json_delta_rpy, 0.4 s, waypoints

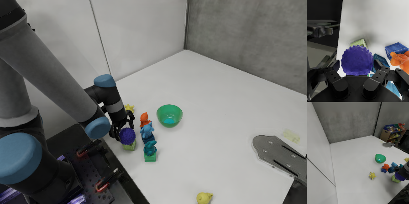R 325 41 114, -1 -25 -97, 97 25 -7, 85. Camera 162 -397 728, 45 57 -68, 75 -65 -5

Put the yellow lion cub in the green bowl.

{"arm": {"position": {"x": 10.2, "y": -36.0, "z": 70.4}, "rotation": {"roll": 1.9, "pitch": 0.2, "yaw": 6.9}, "grip": 0.79}}
